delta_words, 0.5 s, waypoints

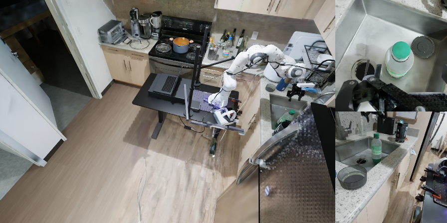R 1203 1143 1071, 3 82 -57, -100 0 -6, 88. Camera 1326, 0 77 64, 100 0 0

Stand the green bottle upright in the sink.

done
